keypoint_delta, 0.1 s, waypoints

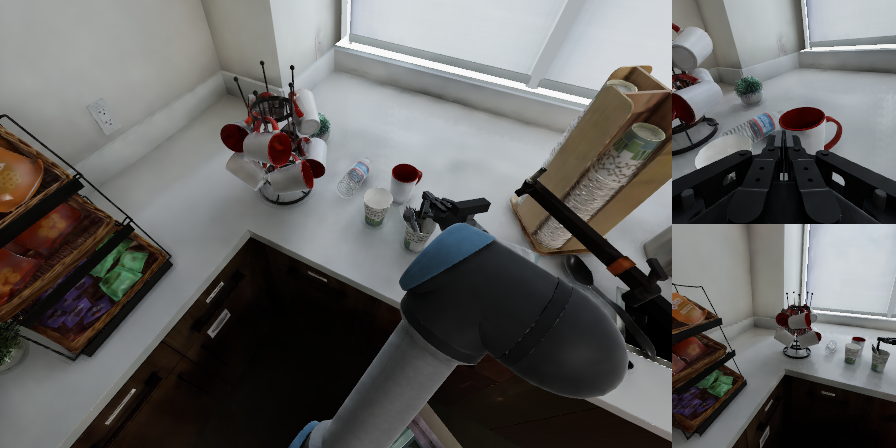R 256 644 578, -34 21 91, 94 16 31, 1. Camera 817, 0 80 60, 100 0 0

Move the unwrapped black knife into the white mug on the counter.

R468462497565508518559505507
